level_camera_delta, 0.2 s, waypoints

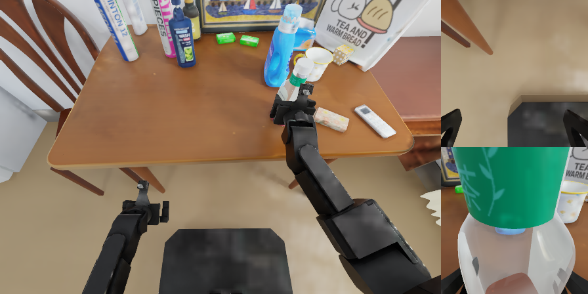R 218 409 412, 7 16 98, 100 0 -7, 70. L -242 657 130, -1 88 48, 100 2 -1, 99. Base. Camera 487, 0 87 49, 100 0 0

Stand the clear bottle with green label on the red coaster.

R500502499500500500530 L500500500 B500500500
